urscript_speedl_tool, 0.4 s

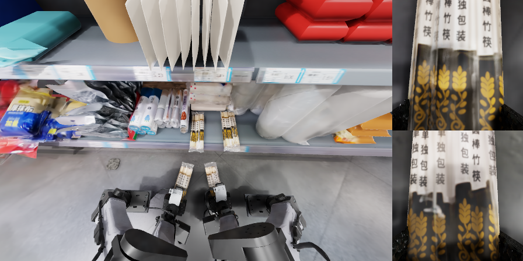R 116 722 -1, -6 84 54, 99 -2 15, 68. L -103 723 -12, 13 82 55, 97 0 -23, 68. Camera 740, 0 87 50, 100 0 0

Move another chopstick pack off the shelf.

speedl(in_tool([0.000, 0.000, 0.001, 0.00, -0.01, -0.01]), a=5) # right
rq_move(183) # right
speedl(in_tool([0.000, 0.001, 0.000, 0.00, 0.00, 0.00]), a=5) # left
rq_move(179) # left
